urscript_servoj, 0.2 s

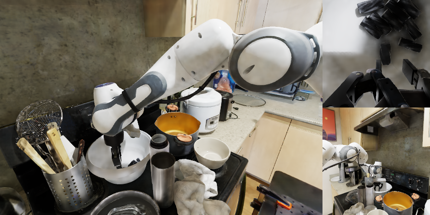R joints 11 49 6 -80 -3 126 -42, 692 203 45, -1 -1 -100, -85 53 0, 34. Camera 205 443 542, 62 -66 -42, -73 -68 -2
servoj([0.1964, 0.8537, 0.1061, -1.3960, -0.0566, 2.1967, -0.7382])
rq_move(145)

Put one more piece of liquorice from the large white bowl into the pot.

servoj([0.1890, 0.8698, 0.1118, -1.3794, -0.0607, 2.2018, -0.7760])
